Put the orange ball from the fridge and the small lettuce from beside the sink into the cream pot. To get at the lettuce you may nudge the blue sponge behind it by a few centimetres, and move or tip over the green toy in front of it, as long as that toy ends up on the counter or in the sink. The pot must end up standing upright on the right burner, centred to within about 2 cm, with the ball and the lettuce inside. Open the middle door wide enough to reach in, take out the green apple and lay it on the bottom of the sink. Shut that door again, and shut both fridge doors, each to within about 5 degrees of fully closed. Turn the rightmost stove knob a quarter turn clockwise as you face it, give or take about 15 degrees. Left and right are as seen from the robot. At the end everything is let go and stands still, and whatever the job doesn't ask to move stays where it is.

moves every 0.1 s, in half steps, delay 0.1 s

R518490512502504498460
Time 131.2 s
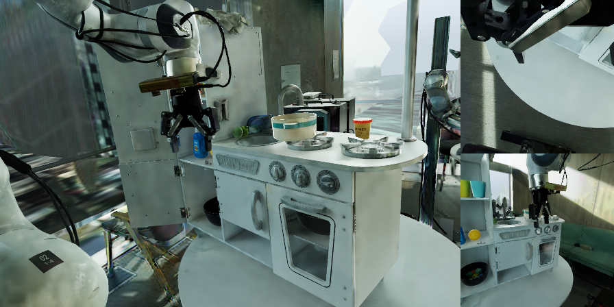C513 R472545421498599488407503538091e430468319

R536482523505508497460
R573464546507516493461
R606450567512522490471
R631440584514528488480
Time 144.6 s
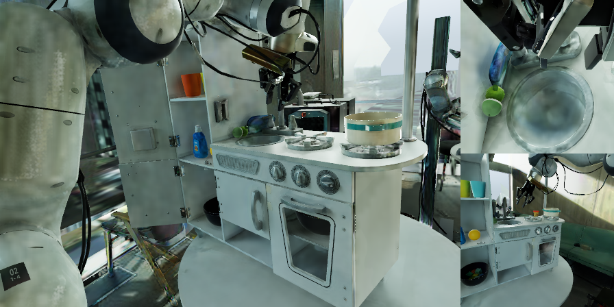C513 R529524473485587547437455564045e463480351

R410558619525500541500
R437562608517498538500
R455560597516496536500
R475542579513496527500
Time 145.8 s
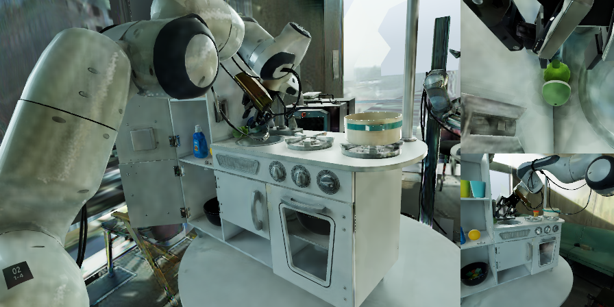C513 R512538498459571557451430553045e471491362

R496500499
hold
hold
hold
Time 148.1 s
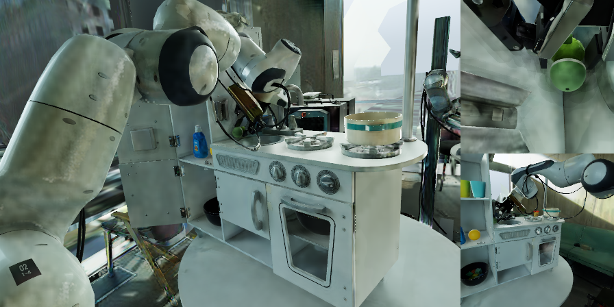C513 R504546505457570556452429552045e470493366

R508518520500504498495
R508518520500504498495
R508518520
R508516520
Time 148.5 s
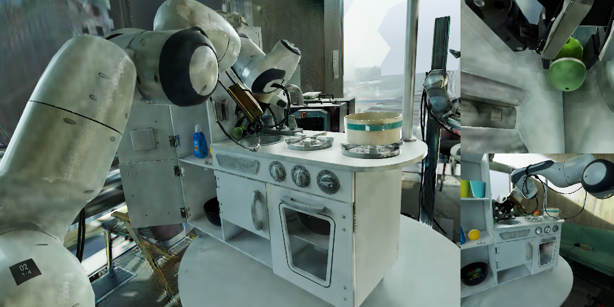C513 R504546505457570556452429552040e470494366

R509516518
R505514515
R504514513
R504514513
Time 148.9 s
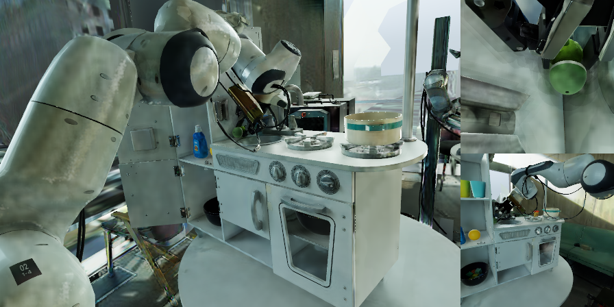C513 R505546506457570557452429552040e470494367

R504514513
R502514513
R502514513
R502514513
R504512513500502500460
R504512511500502500460
R504510511500502500462
R500510510500502500465
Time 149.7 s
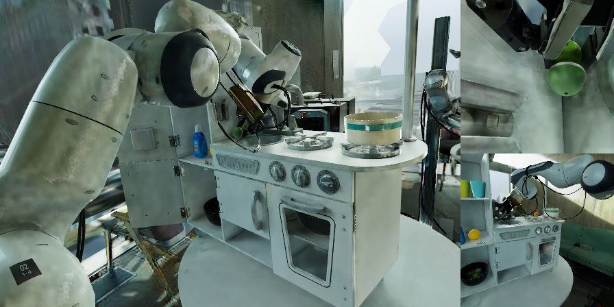C513 R505547506457570557452429552036e470494367

R500510510500502500465
R500510510500502500465
R500510510
R500510510
R500510510
R500510510
R511492496
R522474482
R543442445497504493490
R561410412496508487490
R571386373491512474490
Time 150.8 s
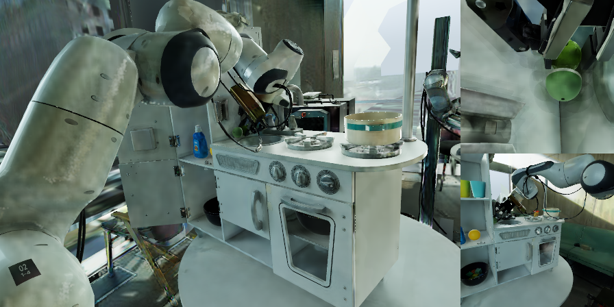C513 R509545505459571558452429552036e470493365

R564374343486514467490
R565388325480514464490
R567408317476514465490
R585440321471512468490
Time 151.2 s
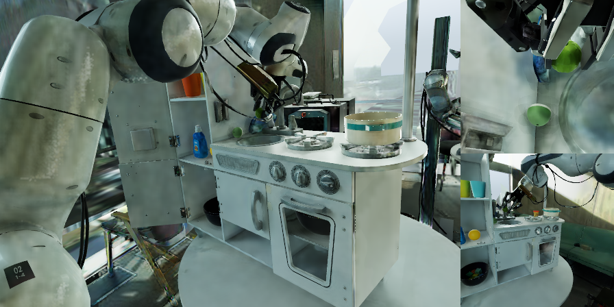C513 R523529489476578558444440558036e466484356

R600466327468510474490
R614484338468508478490
R620492348467506480490
R625490355467504480490
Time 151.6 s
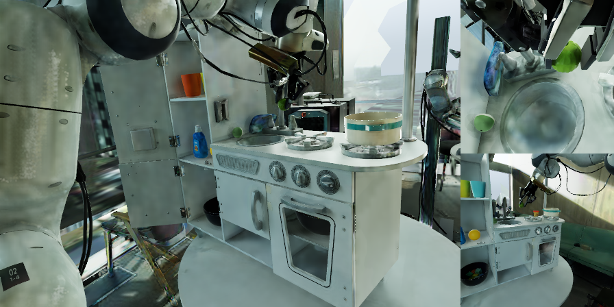C513 R540523466492588547440458568036e463479348

R628484359469502480490
R631480366469500480490
R635480369469500480490
R638482371469500480490
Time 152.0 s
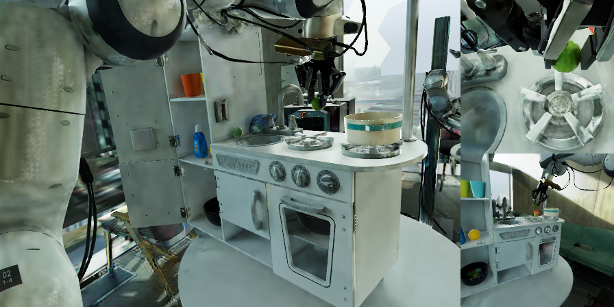C513 R559523445504594534438475575036e467480347

R638482373470500478490
R620496390473500481490
R601510407476500485490
R564540439483500491490
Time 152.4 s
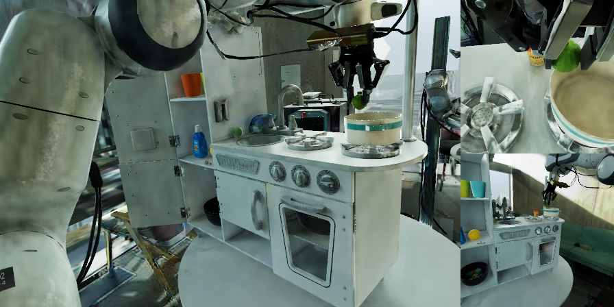C513 R579523428515597521437493577036e473484348

R538564462487498495490
R517568483493498497490
R506564489
R498548489
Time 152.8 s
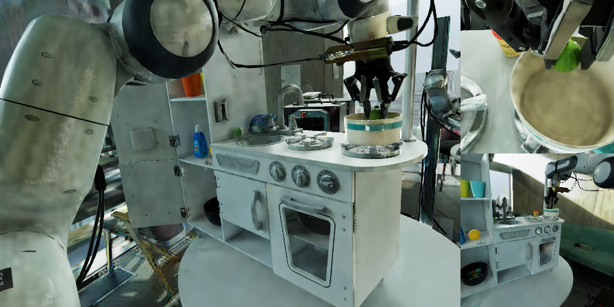C513 R586533424517597516437498578036e476486349

R494532489
R492512486
R493496484
R491492482
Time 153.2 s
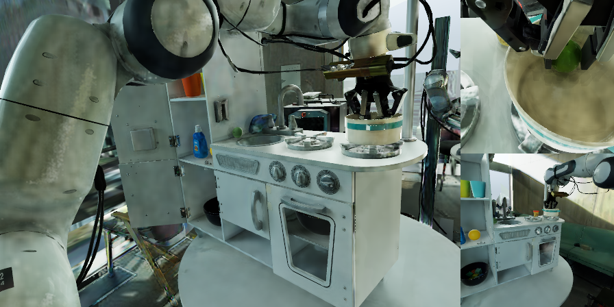C513 R586539425517597515437499578036e476486349

R491492482
R491492482
R491492482
R491490482498500498514
R492490486498500500513
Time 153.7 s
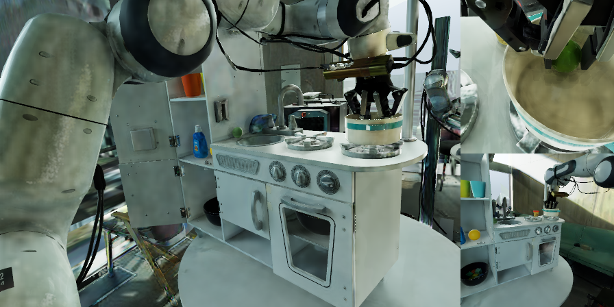C513 R586539424517597515437500577036e475485348

R495490493500500500513
R498494498500500500507
hold
hold
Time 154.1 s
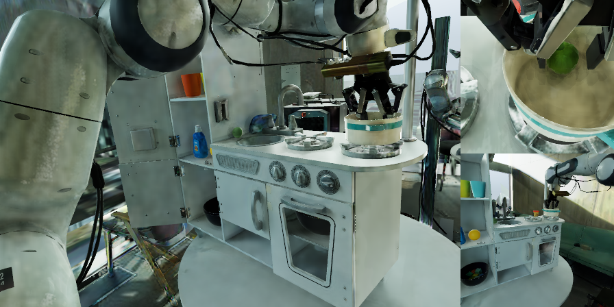C513 R585538423518597514437500577049e474484347

hold
R504500503
R504500501
R504500501
R504500501
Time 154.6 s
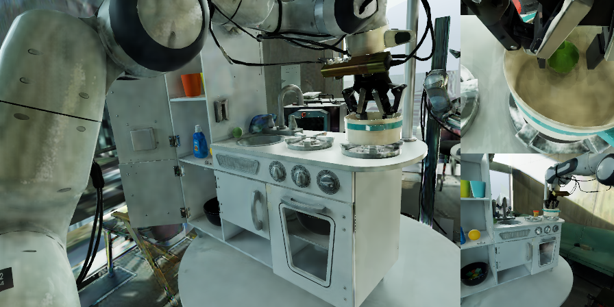C513 R585538422518597514437500577049e474484347

R504500503
R504500503
R504500503
R504500503
R504500503
R504500503
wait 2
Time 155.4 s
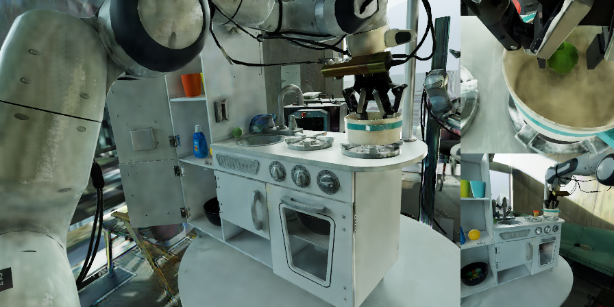C513 R585538423518597514437500577049e474484347

hold
hold
hold
hold
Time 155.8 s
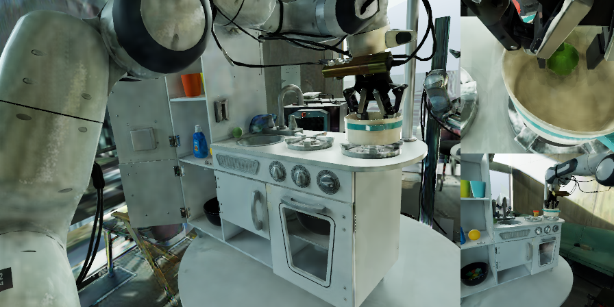C513 R586538423518597514437500577049e474484347

hold
R493474495
R488450490
R474418487
R460396484500502500500
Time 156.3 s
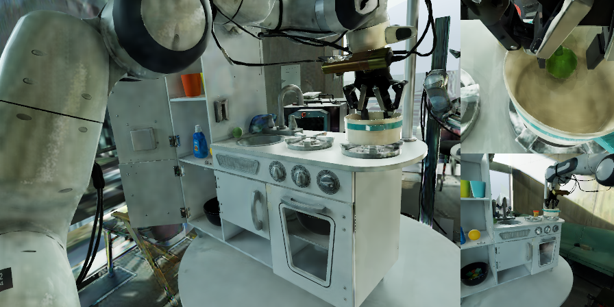C513 R585535423518597514437500577049e474484347

R427412497502508498534
R399436509505514497533
R357472526505524495532
R323500534505530495523
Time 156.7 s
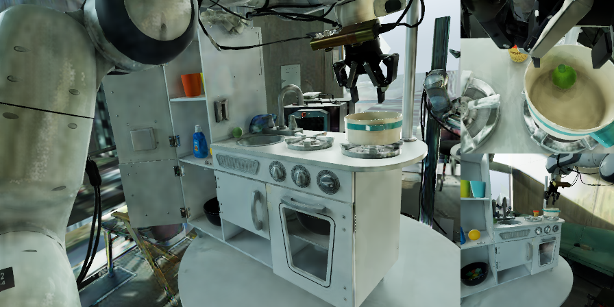C513 R578522424520597515439500579064e469481345

R306514537508532491514
R297522531510532492505
R298526525510534490500
R303528522512534490500
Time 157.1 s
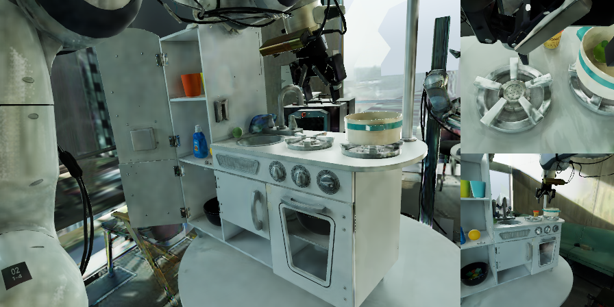C513 R553521434525596514450500586083e454473339

R308530527514536488500
R315532532516534489500
R322536540518534489500
R328540547520534490500
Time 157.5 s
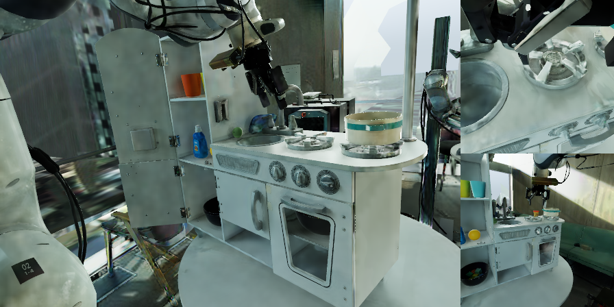C513 R524524442531594514463498593083e441469331

R335542554524534490500
R342544562526534491500
R347548567528534491500
R352548572528532491500
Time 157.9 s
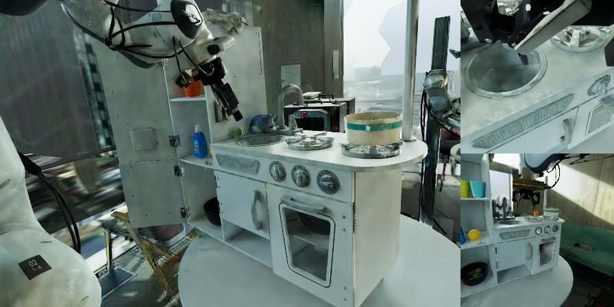C513 R499529453538591517477491597083e434468329

R355550579528532493500
R356550585530530493500
R362554596531530496500
R366558607533530496500
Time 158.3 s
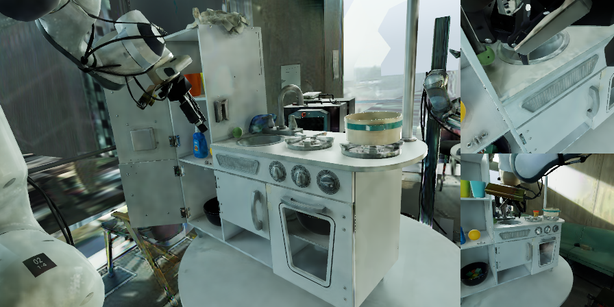C513 R476535465546586522490480598083e432469332

R394566631537526497500
R421572652539522497500
R464580670541518500500
R494586682540514501500
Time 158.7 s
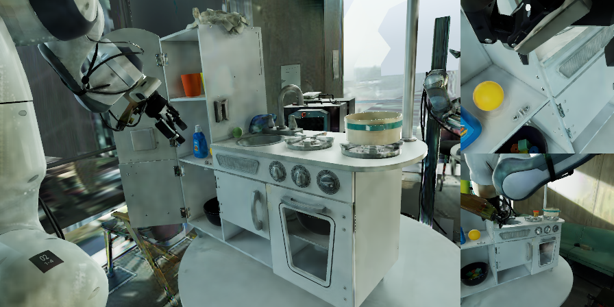C513 R460543481554578531499464593083e436472344

R532578675532510504500
R557566661526506505500
R569546633517504507500
R569530609511502506500
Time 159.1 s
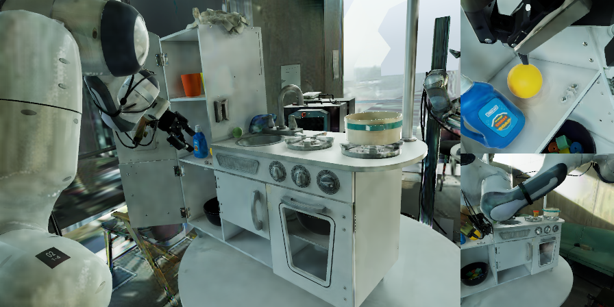C513 R465554504557572539502451587083e445481362

R552516581507502505500
R535510562
R512506543
R499504526
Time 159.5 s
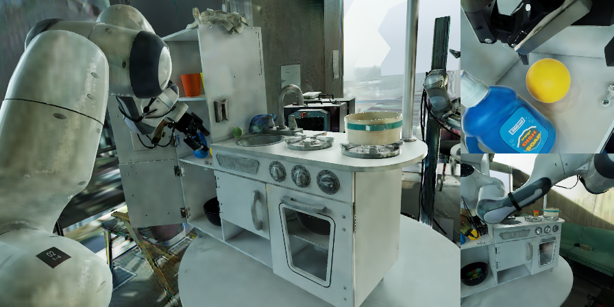C513 R475557514556572540506449586083e450488371

R491502517
R488502510
R491502506
R491504502
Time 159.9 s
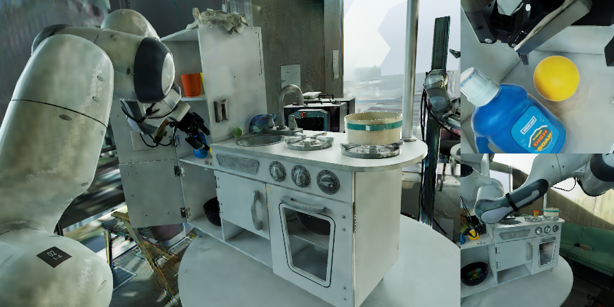C513 R475557517556572541506448585083e450490373

R493506503
R494504501
R496504501
hold
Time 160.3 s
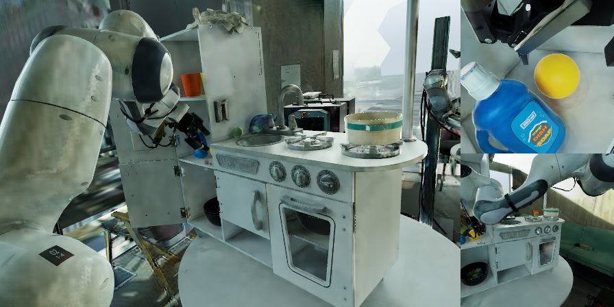C513 R475557517556572541504448585083e449490373

hold
hold
hold
R499502496
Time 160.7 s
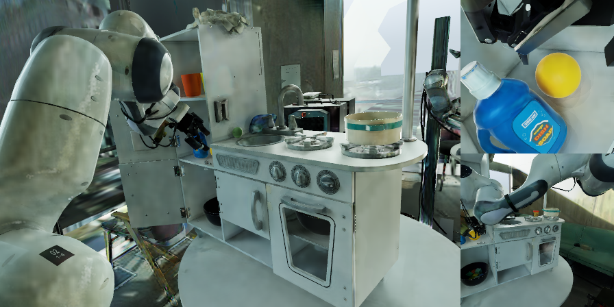C513 R475557518556572541504448585083e449490373

hold
hold
R513512507
R528522515
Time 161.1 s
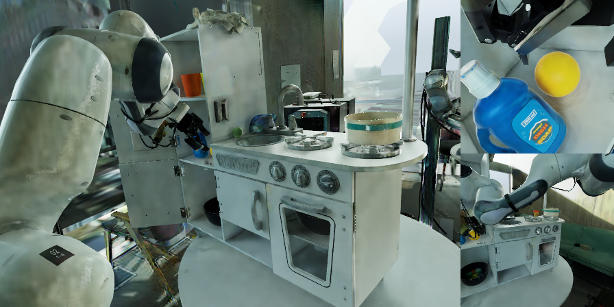C513 R475557517555572541504448585083e450490373

R540538528
R548550537
R543548541
R537540540
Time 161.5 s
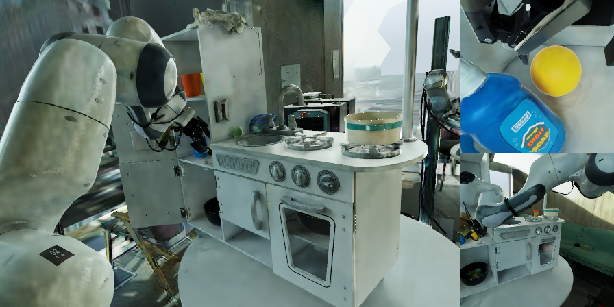C513 R479563519555573540505449586083e451493375

R528526536
R523516531
R516504525
R511498518
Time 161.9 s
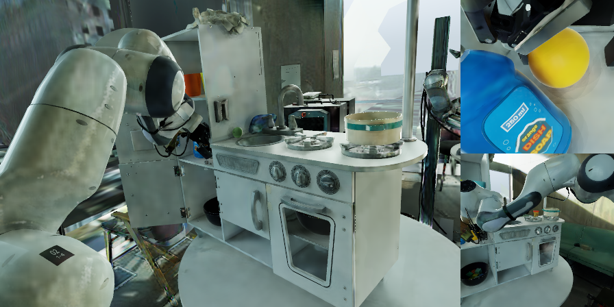C513 R483568522554574540506449586083e453497379

R507498516
R506498513
R506498511
R506498511
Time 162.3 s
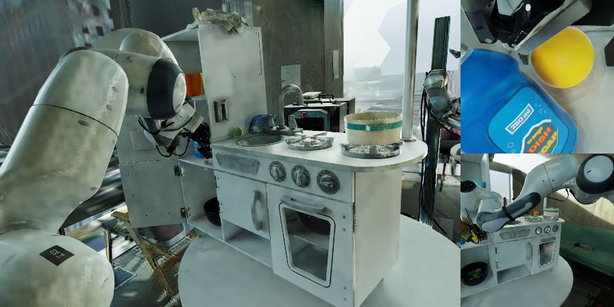C513 R484568523554574540505449586083e453498379

R504498509503500496460
R501496506502500498460
R500496502502502498460
R500498500502502500460
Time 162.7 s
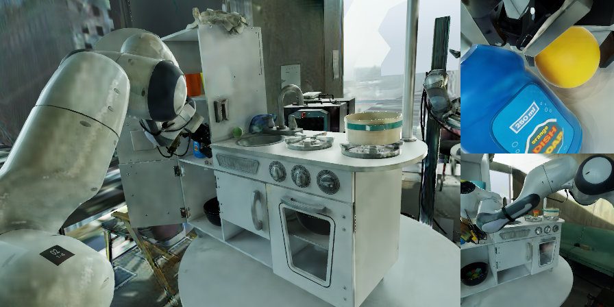C513 R484568524555573541504448586067e453499380

R500498500502502500460
R500498498502502500460
R500498498502502500460
hold
